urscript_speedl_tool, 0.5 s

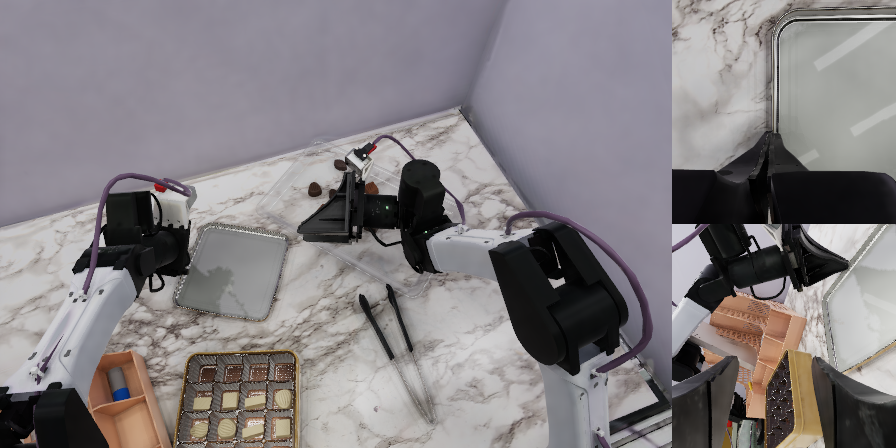R -44 613 372, -100 1 8, 4 94 33, 59. L -289 737 381, 11 78 61, 98 0 -18, 2. Camera 765, 0 85 53, 100 0 0

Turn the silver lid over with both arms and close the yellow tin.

speedl(in_tool([0.000, 0.000, 0.000, 0.00, 0.00, 0.01]), a=5) # right
rq_move(79) # right
speedl(in_tool([0.072, -0.009, -0.085, 0.03, 0.16, -0.06]), a=5) # left
rq_move(255) # left
